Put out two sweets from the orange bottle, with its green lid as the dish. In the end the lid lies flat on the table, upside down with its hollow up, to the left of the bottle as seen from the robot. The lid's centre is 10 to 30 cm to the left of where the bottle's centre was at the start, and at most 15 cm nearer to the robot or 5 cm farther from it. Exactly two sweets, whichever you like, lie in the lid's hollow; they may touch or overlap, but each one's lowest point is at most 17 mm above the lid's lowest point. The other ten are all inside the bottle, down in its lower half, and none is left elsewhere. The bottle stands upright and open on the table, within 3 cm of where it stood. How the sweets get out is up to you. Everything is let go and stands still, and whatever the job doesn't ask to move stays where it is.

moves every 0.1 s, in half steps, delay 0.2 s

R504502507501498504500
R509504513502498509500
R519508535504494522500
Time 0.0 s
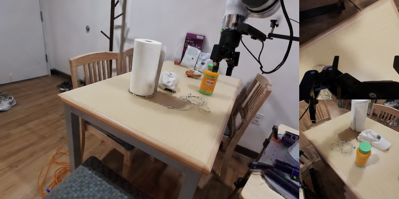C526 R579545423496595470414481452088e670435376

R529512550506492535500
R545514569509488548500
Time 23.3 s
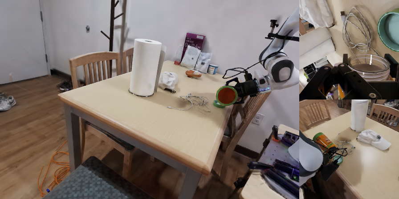C526 R608583472415549519536580452063e654442410

R497522512481508501490
R497520510488504499490
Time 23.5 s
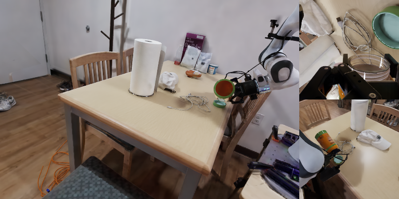C526 R608584473415549519527572437063e653443412

R495518509492502498490
R497516510494500498490
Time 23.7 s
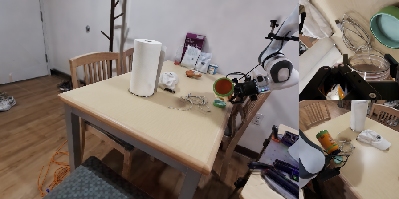C526 R608584474415549519526571435063e653443412

R497516510
R498514506
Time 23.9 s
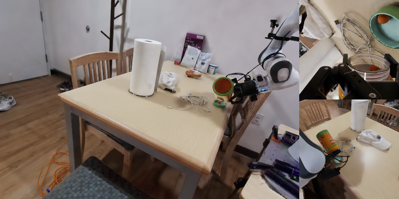C526 R608584474415549519526570434063e653444412

R499508504
hold
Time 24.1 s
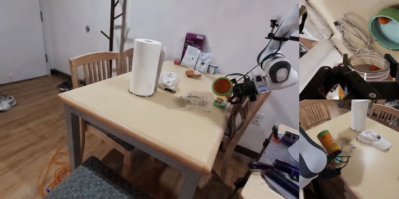C526 R608586475415550518526569433063e652444414

hold
R501496498
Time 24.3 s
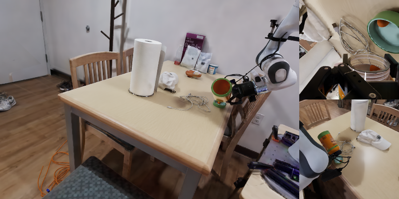C526 R608587475415550518527569433063e651445415

R501494498
R501496498
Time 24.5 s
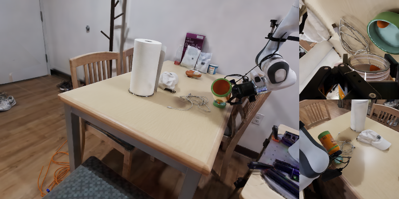C526 R608587475415550518527569433063e651445415

R501476490533480493490
R499458483568460487490
R501424473595444480490
R507398462609436475490
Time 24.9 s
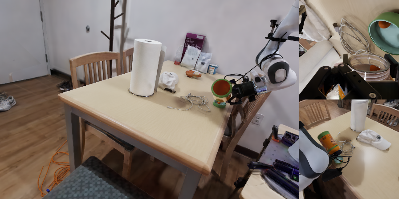C526 R607586475415550518532575442063e652444414

R515378456615432475490
R518364453619432476490
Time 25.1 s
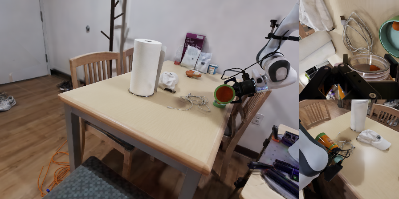C526 R607583475415550517540583461063e654443411

R524386455621432477490
R529412456621432477490
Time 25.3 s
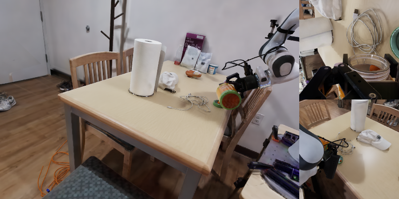C526 R608573473415550516551586501063e663438401

R526446462588452484490
R521474471553472488490
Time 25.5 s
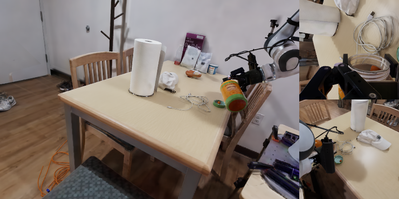C526 R609565472415550517552578535063e671436393

R505526483492506500490
R492570493443532509490
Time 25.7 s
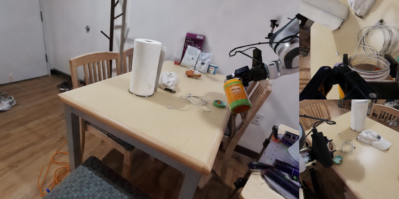C526 R610562470415549518550569552063e675436388

R486606504408552515490
R482630513391560518490
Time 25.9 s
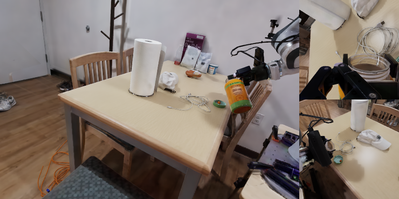C526 R610563469414548519551574544063e674436389

R484630527382562518490
R489622536380562519490
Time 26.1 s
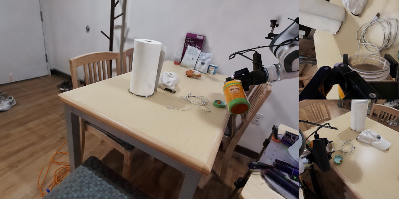C526 R609570469414547520550585515063e668437396

R493594540380564519490
R495568538380564519490
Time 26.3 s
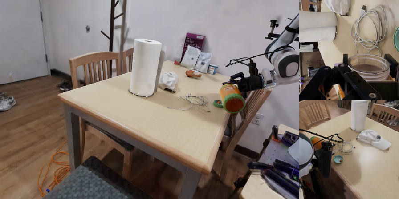C526 R608578470414548519544587481063e660440405

R496542528415546513490
R496520520450528508490
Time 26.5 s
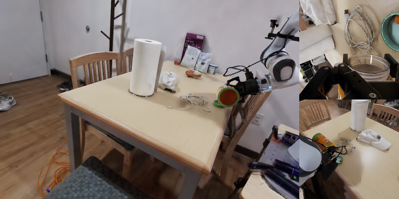C526 R608584473415549518534578448063e654443411

R499510512478514504490
R500504506491506502490
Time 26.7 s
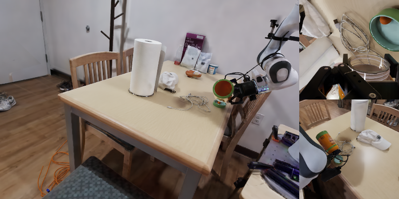C526 R608586474415550517527569433063e652444414

R499502504
hold
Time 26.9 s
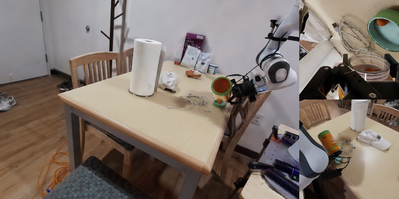C526 R608586475415550517525567430063e651445414

hold
hold
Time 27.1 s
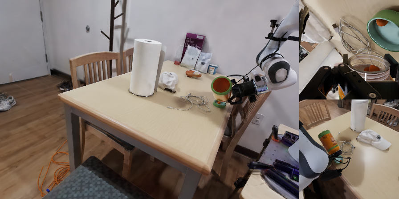C526 R608586475415550518524566429063e651445414

hold
hold
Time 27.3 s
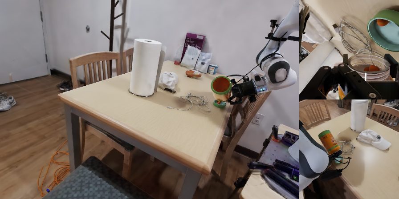C526 R608586475415550518524566429063e651445414

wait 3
R501484490535480494490
R499466481568460487490
R502432471599442481490
